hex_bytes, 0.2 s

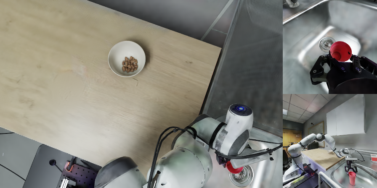R 401 947 -182, 19 74 -65, -96 0 -27, 70. Camera 869, 0 99 13, 100 0 0

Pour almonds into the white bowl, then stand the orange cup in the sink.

800800800800800800AA1
